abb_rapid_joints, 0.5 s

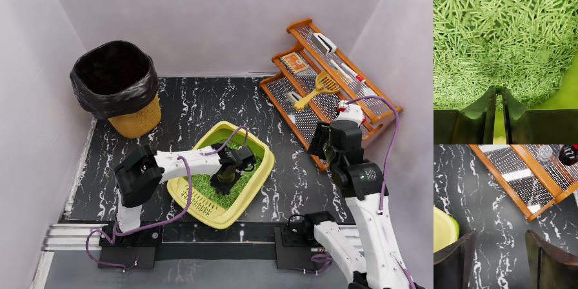R joints 11 41 59 -52 18 14, 221 -310 273, 83 -18 -53, -22 -98 0, 55. L joints -63 110 79 -53 -3 -23, 147 -2 51, 9 -7 -99, -64 -77 -1, 9. Camera -185 3 956, 50 1 -86, 1 -100 -1
T_ROB_R: MoveAbsJ [10.6,41.4,58.5,-51.9,18.2,14.0], vmax, fine, tool0;
T_ROB_R: g_MoveTo 55.3;
T_ROB_L: MoveAbsJ [-63.4,109.9,78.8,-53.5,-3.1,-23.3], vmax, fine, tool0;
T_ROB_L: g_MoveTo 8.9;

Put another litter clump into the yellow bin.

T_ROB_R: g_MoveTo 55.6;
T_ROB_L: MoveAbsJ [-63.3,109.2,79.9,-53.9,-3.6,-23.7], vmax, fine, tool0;
T_ROB_L: g_MoveTo 1.9;
